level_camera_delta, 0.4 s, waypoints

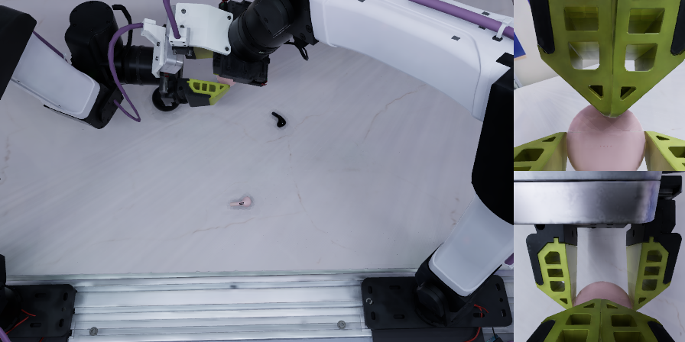R -49 552 414, -44 86 27, 5 -28 96, 0. L -49 589 428, 100 3 -4, -5 27 -96, 50. Camera 706, 0 91 41, 100 0 0

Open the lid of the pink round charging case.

R516514504498500499500 L500500500501500500459
